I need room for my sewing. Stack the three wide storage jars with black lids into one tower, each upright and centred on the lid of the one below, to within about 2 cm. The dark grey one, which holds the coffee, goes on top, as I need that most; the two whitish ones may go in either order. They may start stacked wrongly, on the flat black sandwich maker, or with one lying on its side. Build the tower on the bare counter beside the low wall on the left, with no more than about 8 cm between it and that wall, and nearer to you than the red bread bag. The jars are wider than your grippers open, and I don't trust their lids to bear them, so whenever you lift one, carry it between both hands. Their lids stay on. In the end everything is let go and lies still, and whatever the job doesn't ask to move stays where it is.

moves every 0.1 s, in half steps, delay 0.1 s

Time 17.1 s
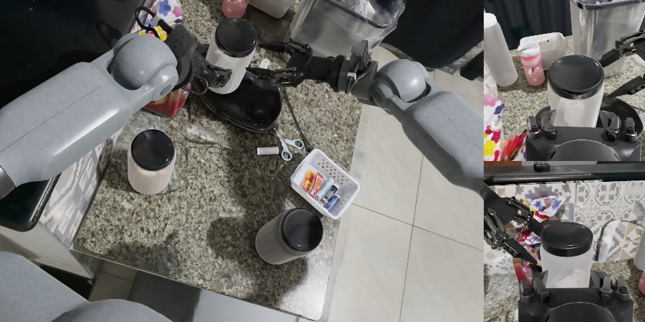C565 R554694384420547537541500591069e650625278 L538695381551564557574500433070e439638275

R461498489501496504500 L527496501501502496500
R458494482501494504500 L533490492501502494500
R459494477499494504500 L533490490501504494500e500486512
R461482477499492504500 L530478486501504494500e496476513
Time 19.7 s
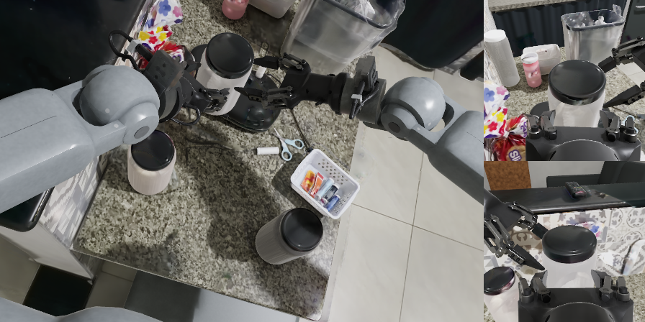C565 R543673358420548535540501592070e667615268 L531674356551561560577499436071e424609259

R430448420499488504500 L481450434498504498500
R434454431499490504500 L487456443499502496500
R432460432499490504500 L484462446499502496500
R427464428499490504500 L478468441498502498500
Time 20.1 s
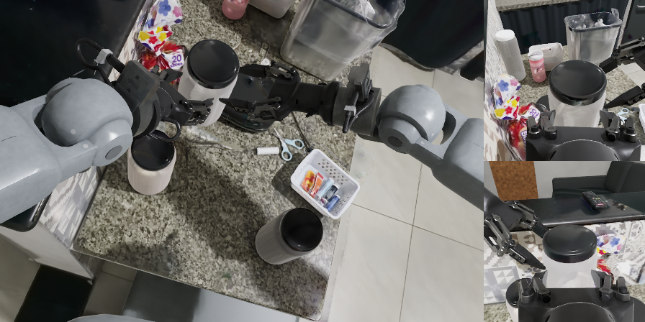C565 R535665347419548533538502592070e668612267 L522665345550562560578499437071e422590245

R428468432499490504500 L477472445
R427476428501488504500 L477480443498502498500
R426482425501488504500 L476488437
R429486426499488504500 L478492441497502496500
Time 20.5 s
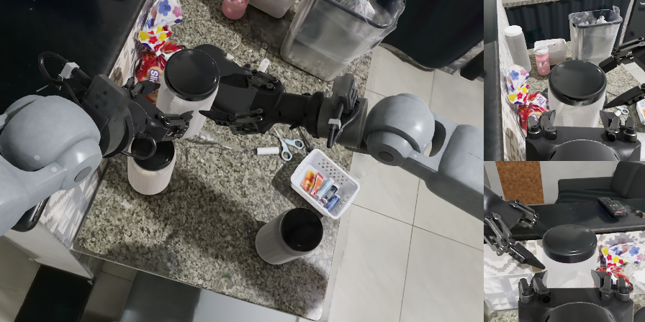C565 R525662338418548531536502593070e666612269 L513662336548564560579499439071e424576232

R438496430499490504500 L488502447
R447502437499490504500 L495508454499502496500
R454504440499490504500 L502510457
R460502449499492504500 L508504466
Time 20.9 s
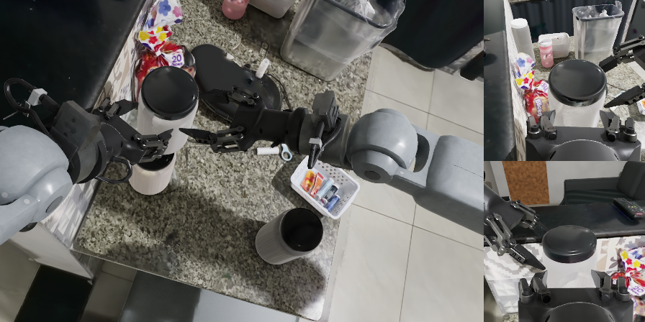C565 R518663330417547528533502594070e664613270 L505663328546565561581498441071e428567222

R463502456499492504500 L513504473
R468504461499492504500 L516506479
R470504463501492504500 L521506480501504496500
R472502463501494504500 L521504480
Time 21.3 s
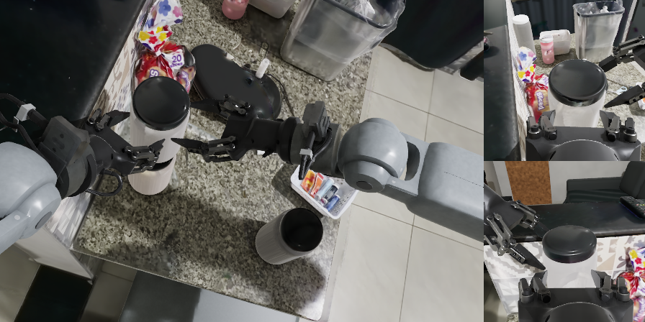C565 R515665327416547528532502595070e663615271 L503665324546565561581498441071e430564219

R472502463498494502500 L521504480
R473498466498492502500 L524500485499506496500
R476500470499492504500 L526502487499506496500
R476502472499492504500 L526504487501506496500
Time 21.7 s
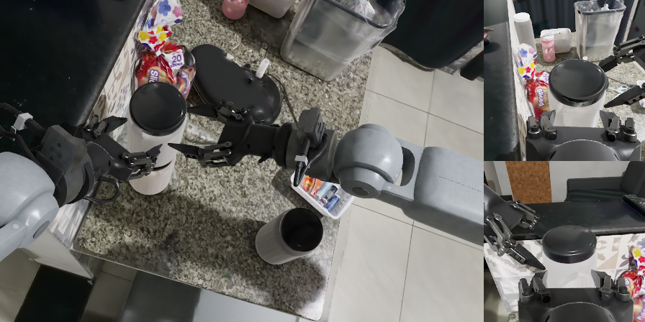C565 R514666326416547528532502595070e663616271 L502667323545565561581499442071e430563218

R478502472499494504500 L526504489501506496500
R479498474499494504500 L527498491499504496500
R479494474499494504500 L529494490499506494500e502496510
R479492474498494502500 L529494490501506496500e502494508
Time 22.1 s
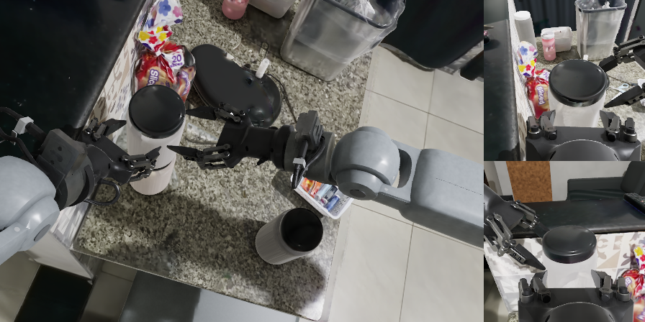C565 R514668325416547527532502595070e662617271 L502668322545565562582499442071e430563219

R479492474498494502500 L527494491501506496500
R479492474499494504500 L527494491501506496500
R479492474499494504500 L527494491499506496500
R479492474499494504500 L527494491499506496500
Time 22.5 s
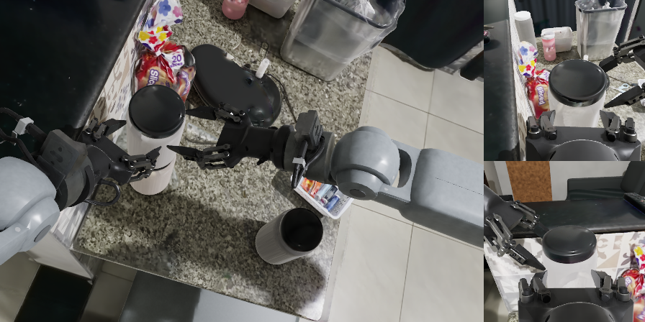C565 R514668325416547528532502595070e662617271 L502668322545565562582499442071e431563220

R479492474499494504500 L529494490501506496500
R479492474499494504500 L529494490501506494500
R479492474499492504500 L529494490501506494500
R479492474499492504500 L529494490499508496500
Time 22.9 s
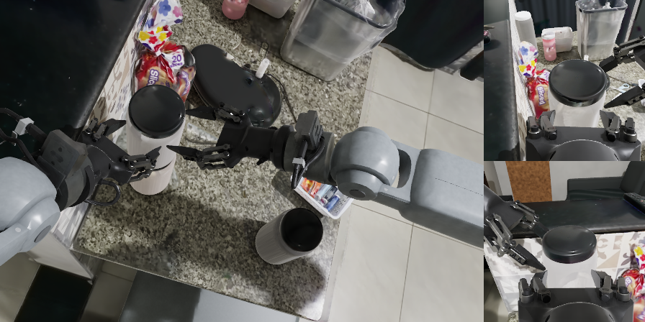C565 R514668325416547527532502595070e662617271 L502668323544565562582499443071e431563220

R479492474498494502500 L529494490499508496500
R479492474498494502500 L529492490499506494500
R479490474499494504500 L529494490501506494500
R479490474499494504500 L527494491501508496500
